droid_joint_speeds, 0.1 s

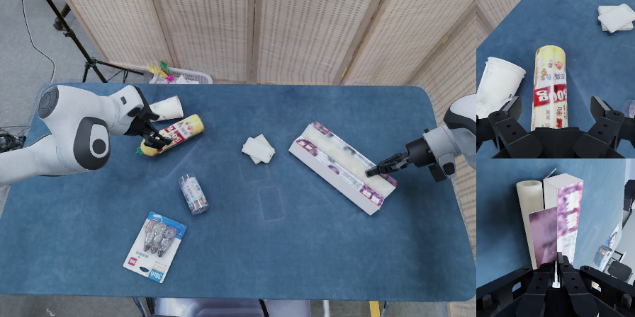R joints -48 53 26 -83 15 95 64, 554 -389 69, -26 74 -62, -53 43 73, 3. L joints 63 42 -58 -125 13 160 15, 625 237 113, 30 -44 -85, -82 -57 1, 85. Camera 242 -17 877, 37 3 -93, 8 -100 0

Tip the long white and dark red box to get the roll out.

[-0.16, -0.69, 0.17, -0.90, 0.12, 0.81, -0.34, 1.00, 0.00, 0.00, 0.00, 0.00, 0.00, 0.00, 0.00, 0.00]
